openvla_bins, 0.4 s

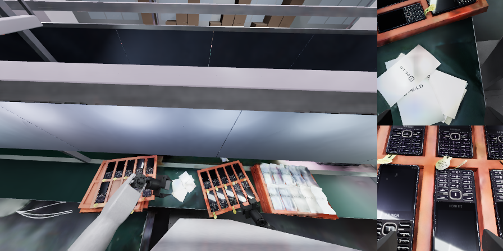R 391 531 750, -17 -21 96, 97 -22 13, 65. L -116 386 656, 69 49 54, -11 80 -59, 68. Base. Camera 1005, 1 -62 -78

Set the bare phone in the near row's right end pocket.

done
